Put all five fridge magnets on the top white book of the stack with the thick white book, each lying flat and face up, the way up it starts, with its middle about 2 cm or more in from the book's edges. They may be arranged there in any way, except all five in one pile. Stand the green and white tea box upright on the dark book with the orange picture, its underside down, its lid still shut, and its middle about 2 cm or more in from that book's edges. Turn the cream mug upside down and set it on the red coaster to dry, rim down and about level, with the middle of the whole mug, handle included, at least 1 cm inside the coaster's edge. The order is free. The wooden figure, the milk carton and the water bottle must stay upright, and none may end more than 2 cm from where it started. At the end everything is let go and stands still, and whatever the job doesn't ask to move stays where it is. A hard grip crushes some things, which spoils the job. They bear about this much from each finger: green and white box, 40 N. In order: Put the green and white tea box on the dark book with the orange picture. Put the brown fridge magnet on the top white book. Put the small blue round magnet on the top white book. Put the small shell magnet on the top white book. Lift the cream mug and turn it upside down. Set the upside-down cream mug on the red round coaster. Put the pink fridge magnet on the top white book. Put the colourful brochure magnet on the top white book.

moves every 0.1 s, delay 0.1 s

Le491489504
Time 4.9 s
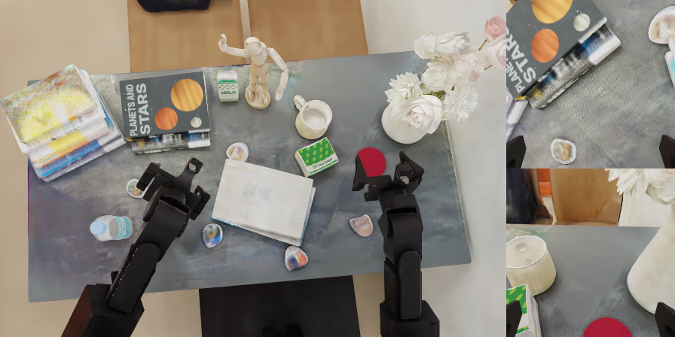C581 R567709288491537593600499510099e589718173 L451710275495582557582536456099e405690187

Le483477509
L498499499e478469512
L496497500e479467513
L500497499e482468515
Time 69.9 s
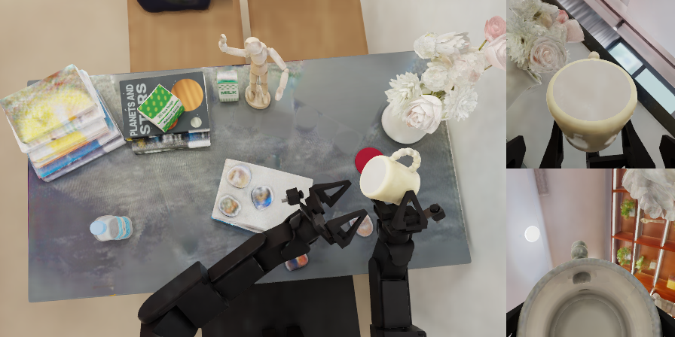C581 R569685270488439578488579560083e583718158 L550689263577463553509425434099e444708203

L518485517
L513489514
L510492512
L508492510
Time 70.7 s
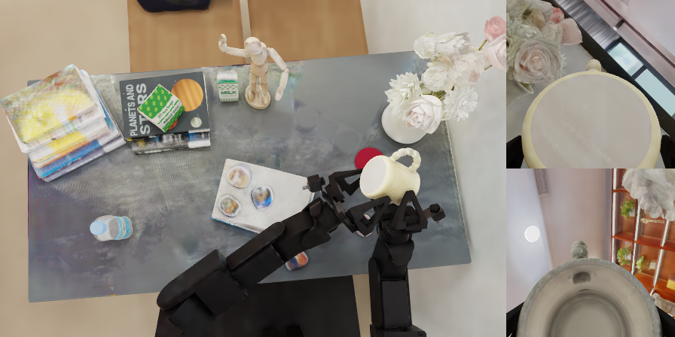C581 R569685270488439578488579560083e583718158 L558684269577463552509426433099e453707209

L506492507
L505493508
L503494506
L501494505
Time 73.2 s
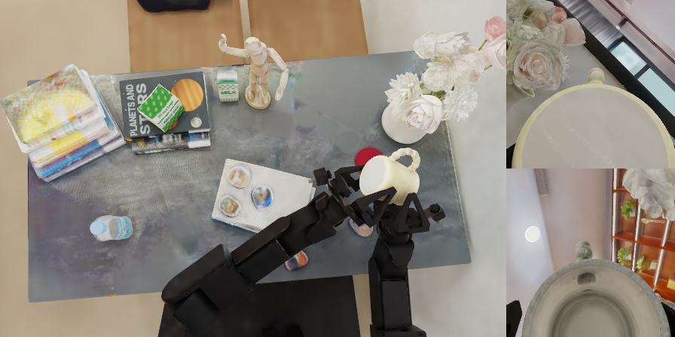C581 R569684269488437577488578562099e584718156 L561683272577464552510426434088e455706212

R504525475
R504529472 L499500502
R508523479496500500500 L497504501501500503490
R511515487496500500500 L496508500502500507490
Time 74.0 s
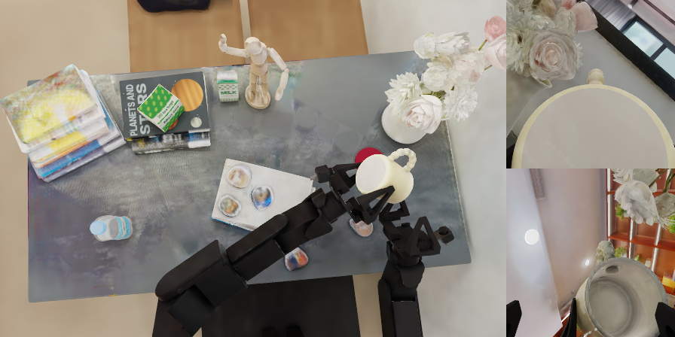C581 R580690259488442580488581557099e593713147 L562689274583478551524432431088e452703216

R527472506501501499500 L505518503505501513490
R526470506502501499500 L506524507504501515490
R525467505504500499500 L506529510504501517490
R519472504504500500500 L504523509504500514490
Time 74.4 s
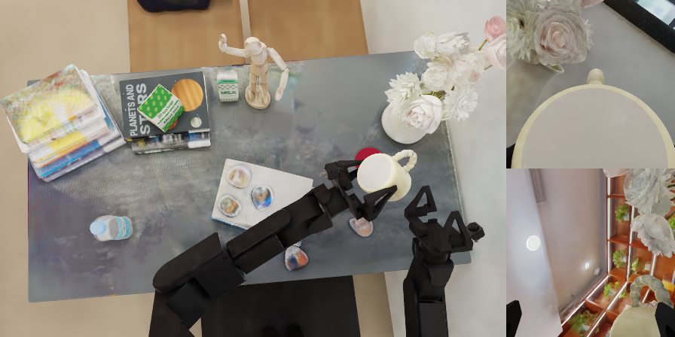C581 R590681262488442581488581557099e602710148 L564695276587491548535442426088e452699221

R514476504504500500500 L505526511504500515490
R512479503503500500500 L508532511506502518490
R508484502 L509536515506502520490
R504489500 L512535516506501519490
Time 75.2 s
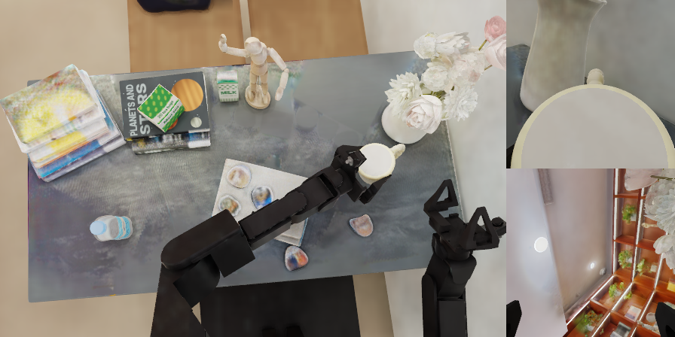C581 R594674263487440579488580559099e608708150 L570718287584527546552477418088e460688233

R501497500 L508521509505501512490
R501498500 L508520506503501509490
L507520506504501509490
L508519507504500509490
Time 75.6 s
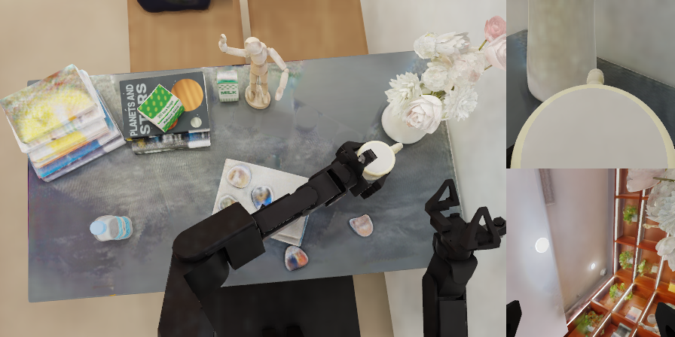C581 R595673263487439578488579560099e608709150 L572726290580536547554490416088e466685236

L506516504503500508490
L505510501502501505490
L504508501502501504490
L503508502502500503490
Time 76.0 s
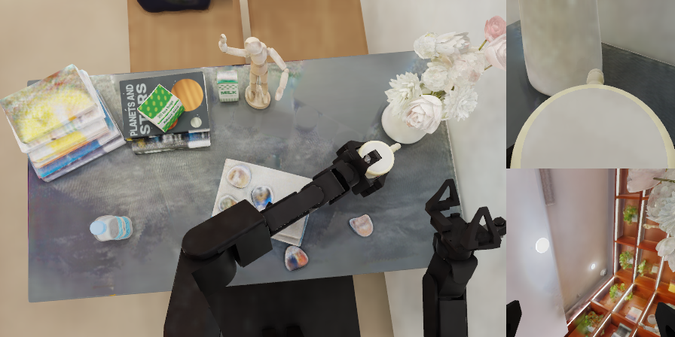C581 R595673263487439578488579560099e608709150 L573730291578541547554495416088e470684237

L505508501502500503490
L505509500502501503490
L505509499502501503490
L504510501502501503490
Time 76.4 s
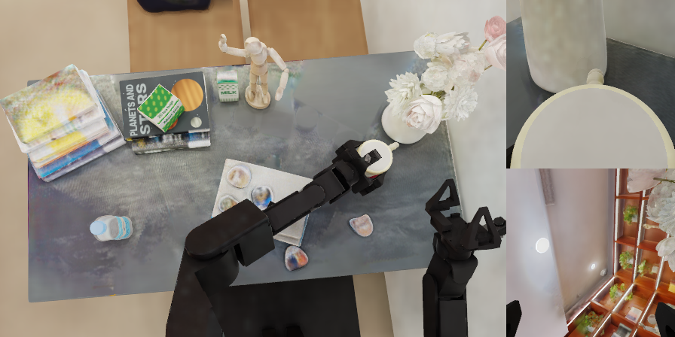C581 R595673263487439578488579560099e608709150 L573733292577542548554497416088e471684238

L504507500
L503505500
L502505499
L501505499
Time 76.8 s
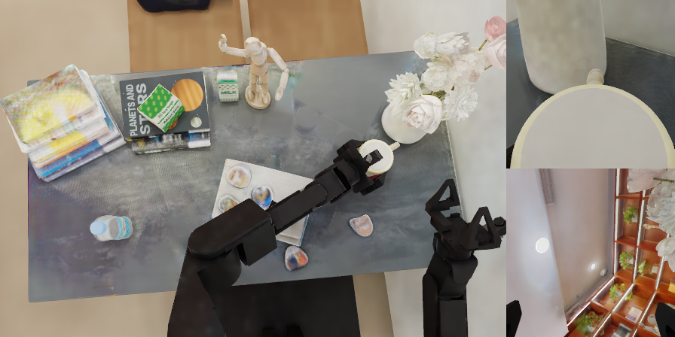C581 R595673263487439578488579560099e608709150 L574733292577542548553498416088e473683238

L501505499
L502505499
L501505499
L500504498
L499504498
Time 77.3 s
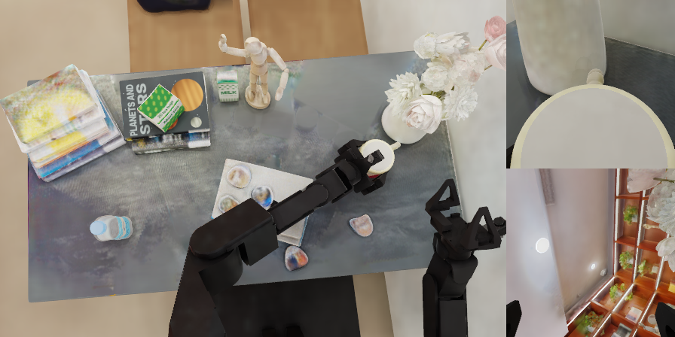C581 R595673263487439578488579560099e608709150 L574733292577542548553499415088e473683238

L499504498
L499503498
L499503498
L499503499
L499503499
L499502499
L499502499
L499502499
L499502499500500501514
L499502499500499501514
L500502499500500500513
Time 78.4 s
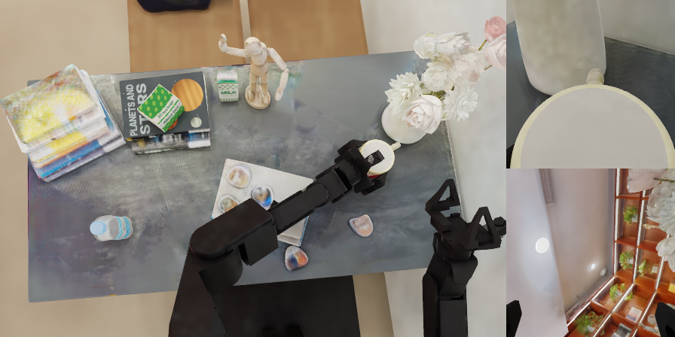C581 R595673263487439578488579560099e608709150 L574735291576544548553500415097e473683238

L501497501
L500497502
L499498502
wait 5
L492494496
L484488491
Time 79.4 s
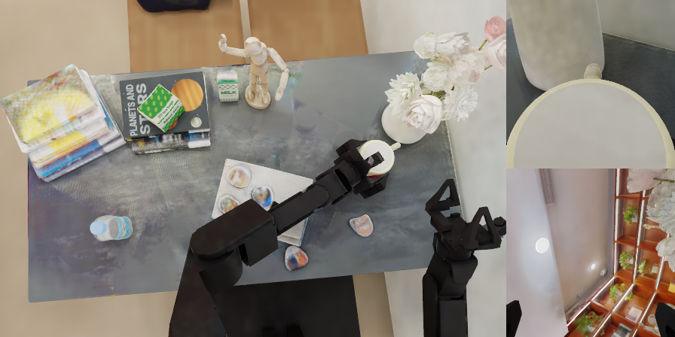C581 R595673263487439578488579560099e608709150 L574734291577543548553500415099e470684237

L475481484
L470479482
L478481478499502501489
L487483476499504502489
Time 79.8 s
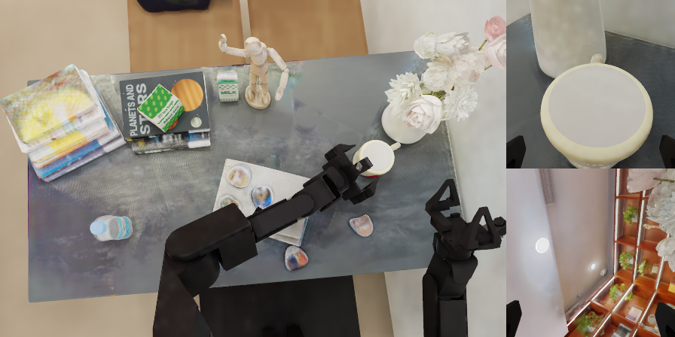C581 R595673263487439578488579560099e608709150 L563729285575545548554500416095e459684236

L494489469498507504494
L493496463497508508500
L494498471498506507500
L497496471498507507500
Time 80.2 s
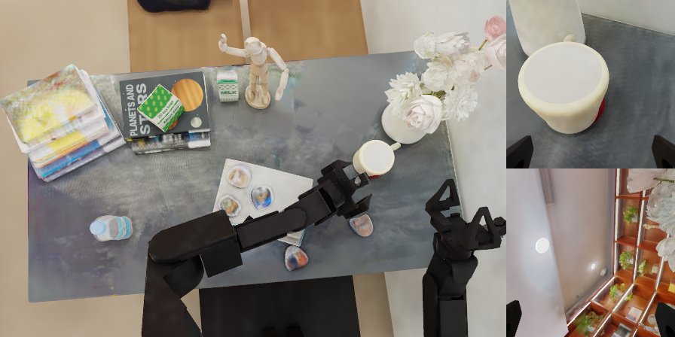C581 R595673263487439578488579560099e608709150 L561727273575553540547500412088e453684236

L496498469497507510500
L495498468498507509500
L496499466497508509500
L495500464497508510500
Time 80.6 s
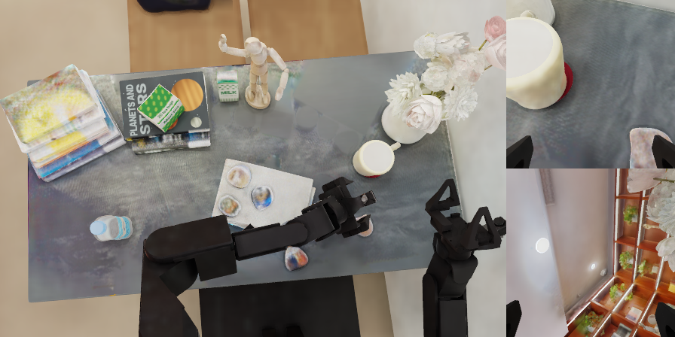C581 R595673263487439578488579560099e608709150 L560728260569566530540500408088e452683236

L496499469497507509500e499497502
L498501471497507508500
L499504476497505507500
L501504478498505505500
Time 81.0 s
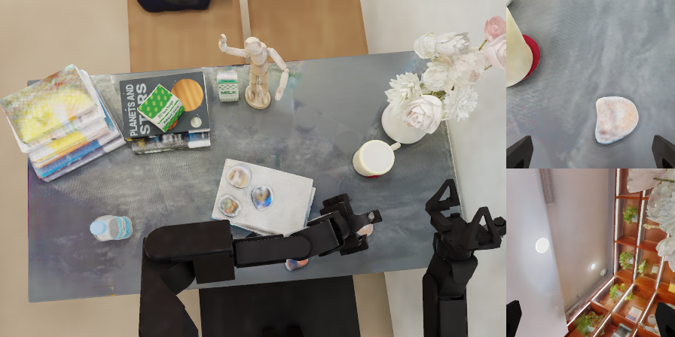C581 R595673263487439578488579560099e608709150 L558730250562575522533500406088e452682237

L505507486498504504500
L508509490499503503500
L510510492499503502500
L507512496499502502500
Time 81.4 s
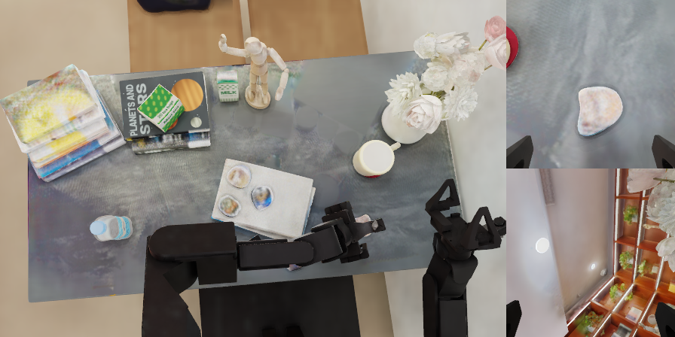C581 R595673263487439578488579560099e608709150 L560732247560577519530500405088e454682237

L504512498
L505511498
L506510497
L506510498
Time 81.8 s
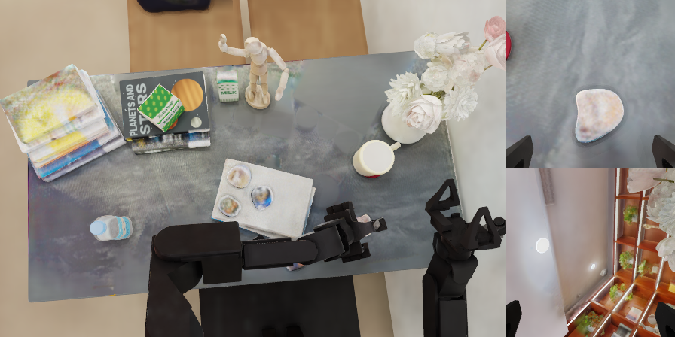C581 R595673263487439578488579560099e608709150 L561735247560578519530500405088e456683237

L505509497
L503507497
L502505496
L502503497
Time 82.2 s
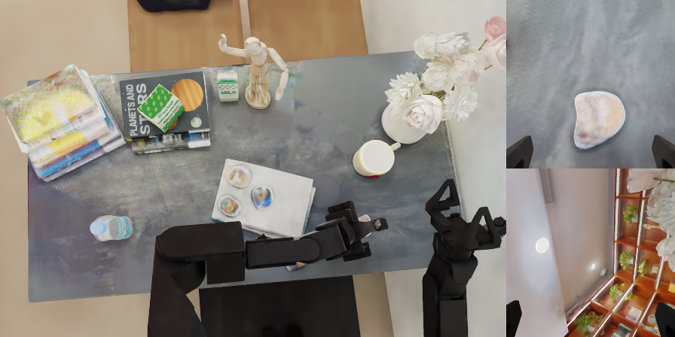C581 R595673263487439578488579560099e608709150 L562736248560578519530500405088e457684237

L502503497
L502503497
L502503496
L502502497
hold
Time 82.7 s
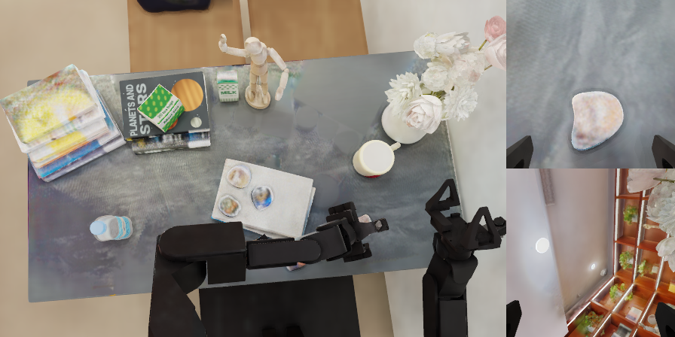C581 R595673263487439578488579560099e608709150 L563737247560578519530500404088e459684237

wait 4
L509510500
L517520501
L518526501
L512526504
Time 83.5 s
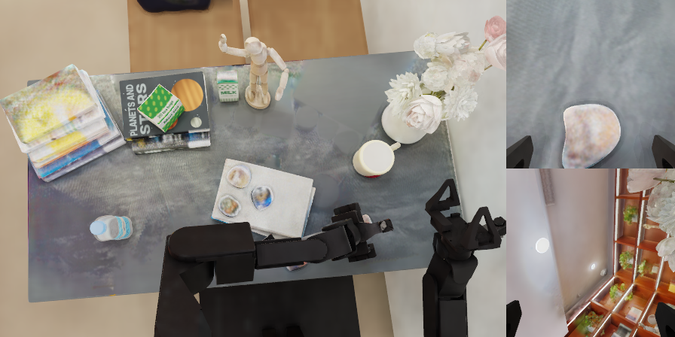C581 R595673263487439578488579560099e608709150 L569742246561578517528499404088e463685236

L503519507
L498513505
L498508502
L499507501
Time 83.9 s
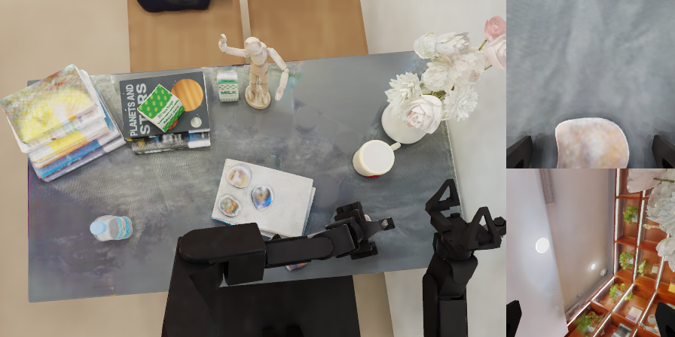C581 R595673263487439578488579560099e608709150 L570748248560578518530499404088e467687235

L499506500
L499505500
L498505500500500501460
L499505500500500501460
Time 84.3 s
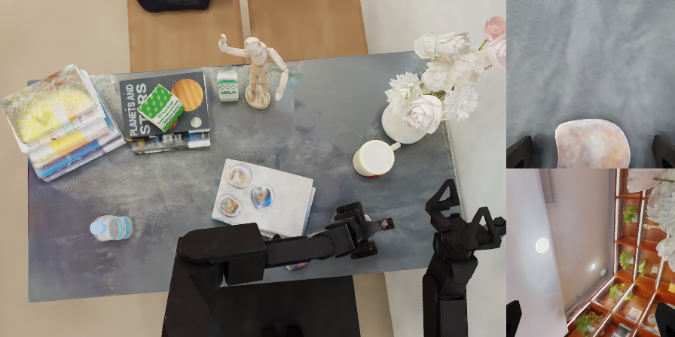C581 R595673263487439578488579560099e608709150 L570748248561577518529500404075e467687235

L498505499499499502460
L497505499499499502475
L497505499500500501477
L497505499500500501477
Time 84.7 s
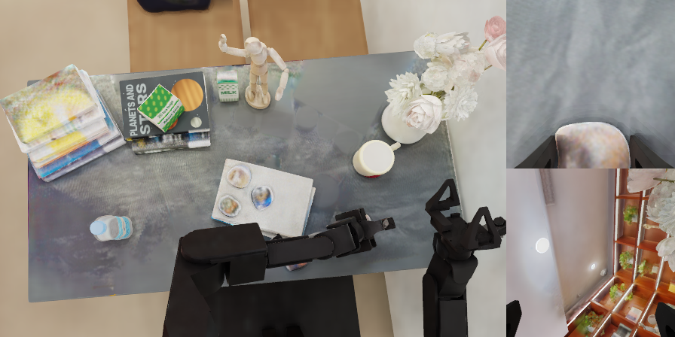C581 R595673263487439578488579560099e608709150 L571748248560578519529500404053e468687235

L496505499499500501477
L497497499
L496489500
L498475500
L501463502
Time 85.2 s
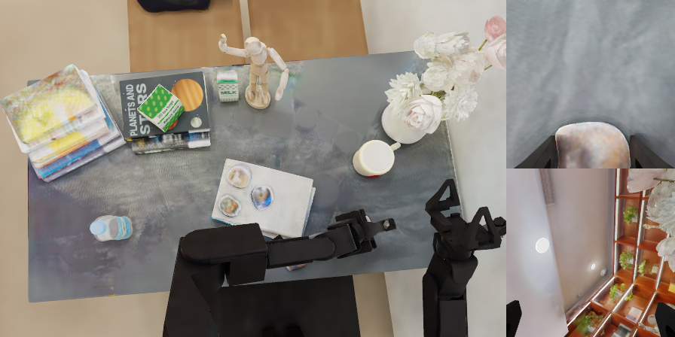C581 R595673263487439578488579560099e608709150 L570747246557580517529499404053e468687235

L502467505502500497490
L500478510502499497490
L497489508
L497490508
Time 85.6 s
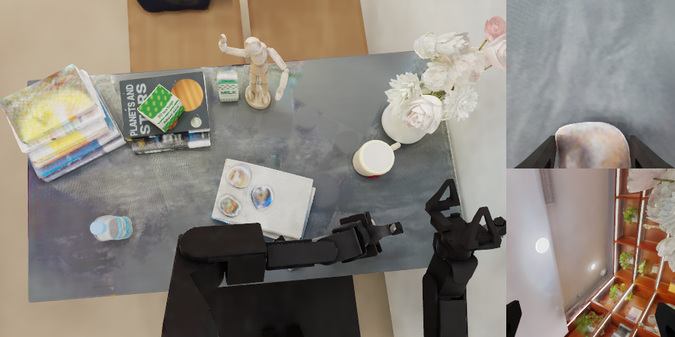C581 R595673263487439578488579560099e608709150 L571741245558579517528500404053e467685236

L497490508
L497490508
L498492507
L500495504
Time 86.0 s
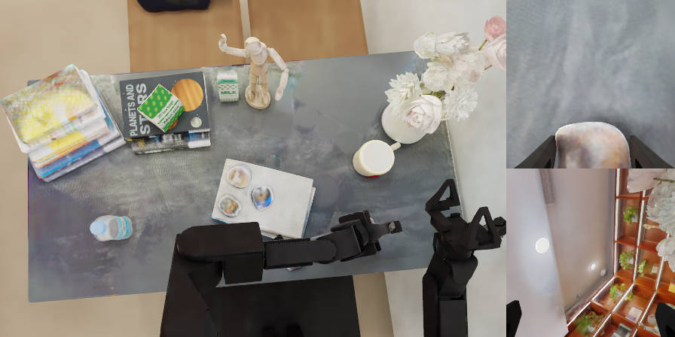C581 R595673263487439578488579560099e608709150 L570739247559579518529500404053e466685237

L500497501
hold
hold
hold
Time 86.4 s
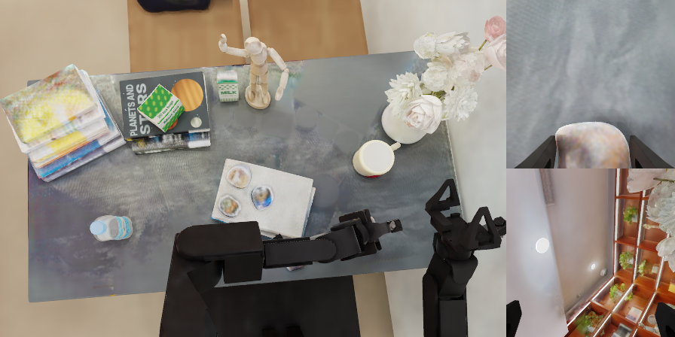C581 R595673263487439578488579560099e608709150 L570739247559579518528500404053e465684237

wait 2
L494493503
L488485505
L478481511
L473482512
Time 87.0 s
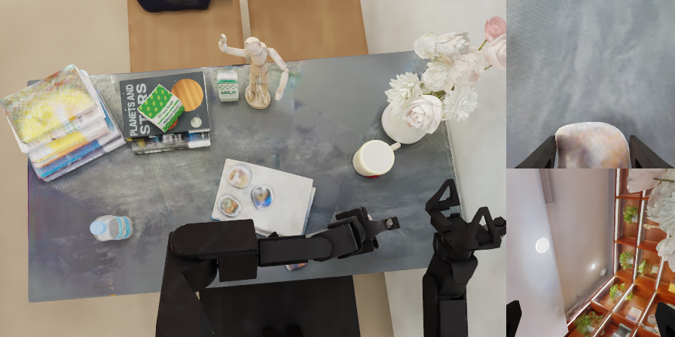C581 R595673263487439578488579560099e608709150 L566734249559579518529500404053e461682238

L473487511
L474488511501499500490
L473487511
L470487513
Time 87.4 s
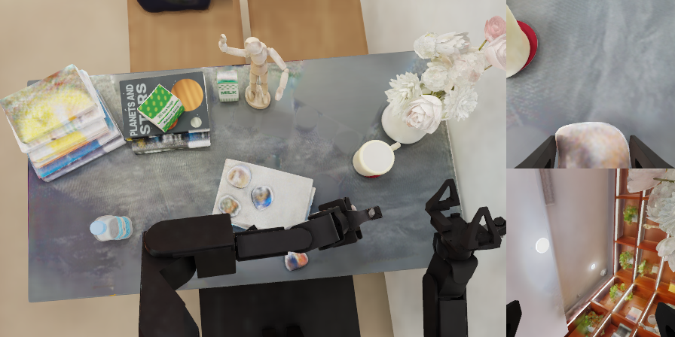C581 R595673263487439578488579560099e608709150 L554729254559579519530500405053e450678239

L480492510
L481493511
L478492509500500499490
L468490518
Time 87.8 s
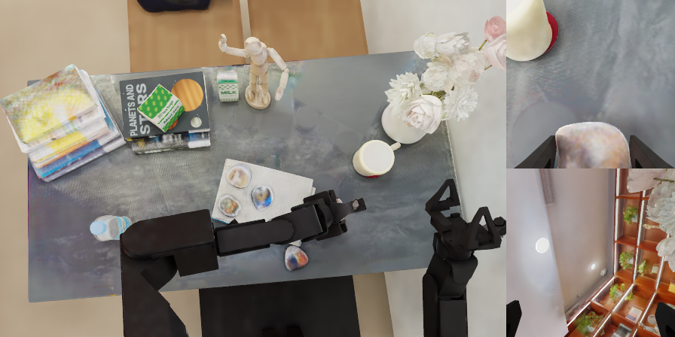C581 R595673263487439578488579560099e608709150 L545726258559578519529500404053e441673239

L478495513
L481496512500498500490
L479496510
L473495516501498500490
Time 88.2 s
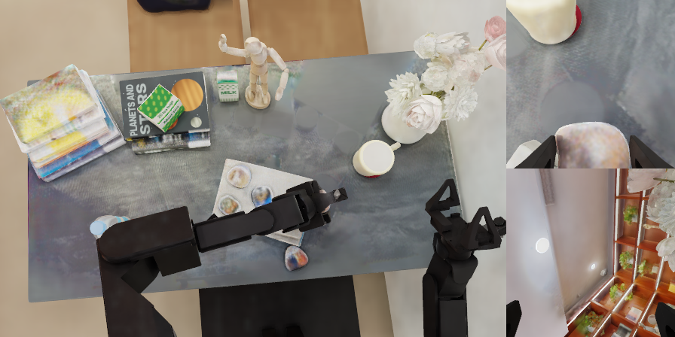C581 R595673263487439578488579560099e608709150 L536724263559578519531499405053e433670238

L477498515501497501490
L486503508
L489506506
L485507510500498501490
